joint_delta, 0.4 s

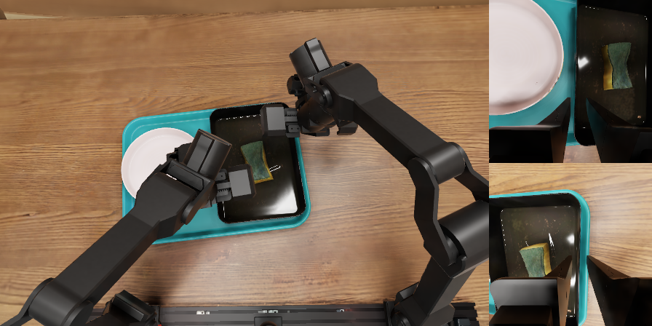R joints 24 113 85 -49 -6 20, 377 -66 85, 16 18 -97, 9 -98 -17, 18. L joints -30 80 43 -32 -4 -37, 259 113 85, 35 -13 -93, 10 -98 18, 19. Camera 62 39 786, 33 1 -94, -2 -100 -2

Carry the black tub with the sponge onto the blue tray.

R496379477402500498527 L497355539310500497526
